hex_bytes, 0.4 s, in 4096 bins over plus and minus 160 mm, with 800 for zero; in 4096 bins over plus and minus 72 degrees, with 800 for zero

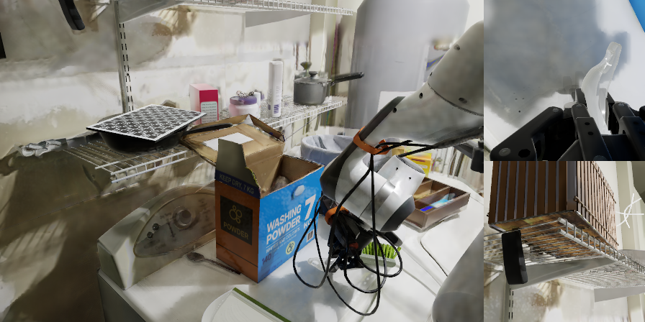R 237 562 734, -35 91 21, -22 -30 93, 20. Camera 585, 0 34 94, 100 0 0

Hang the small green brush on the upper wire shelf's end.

7F97FF804801800803FF9
